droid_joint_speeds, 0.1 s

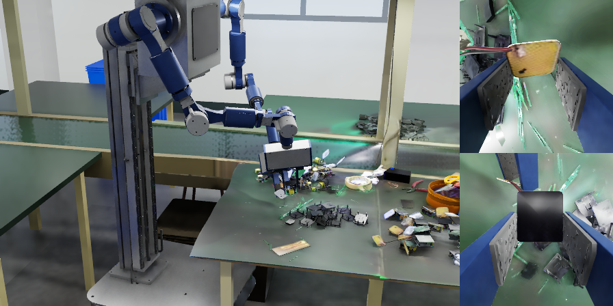R joints -67 103 64 -58 20 73 -86, 448 23 118, 0 39 -92, 94 32 13, 38. L joints -86 -75 152 -88 3 35 55, 407 90 47, 34 -51 -79, -75 36 -56, 38. Torso joints 692. Base. Camera 858 -1682 865, -33 88 -34, 94 35 0

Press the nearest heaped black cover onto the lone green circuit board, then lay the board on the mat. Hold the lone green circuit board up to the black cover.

[0.01, 0.02, 0.00, 0.07, -0.01, -0.04, -0.01, 1.00, 0.00, 0.00, 0.00, 0.00, 0.00, 0.00, 0.00, 1.00, 0.000, 0.000, 0.000, 0.00]
